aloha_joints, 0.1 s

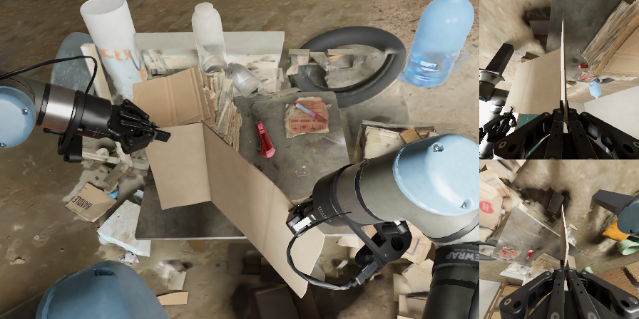R joints -26 -61 -127 -50 83 196, 326 -11 317, 33 43 -84, -73 68 6, 4. L joints -53 -81 -105 -105 42 -63, 484 253 338, 26 -72 -64, 94 34 0, 4. Camera 0 6 864, 62 13 -77, 8 -99 -10
[-0.930, -1.419, -1.833, -1.834, 0.725, -1.092, 0.04, -0.459, -1.056, -2.214, -0.864, 1.445, 3.425, 0.04]

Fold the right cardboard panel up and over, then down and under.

[-0.929, -1.513, -1.715, -2.013, 0.784, -0.880, 0.00, -0.544, -1.061, -2.224, -0.823, 1.534, 3.256, 0.00]
